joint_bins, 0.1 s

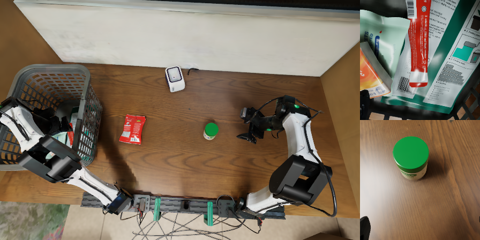R joints -16 102 81 -71 -41 -92, 335 -235 165, 16 62 -76, 97 -24 0, 97. L joints 52 124 114 -83 5 24, 261 564 138, 4 -8 -100, 46 -88 9, 96. Camera 26 36 908, 40 0 -92, 6 -100 2

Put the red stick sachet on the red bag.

128 128 128 128 128 128 253 129 130 128 128 129 129 253
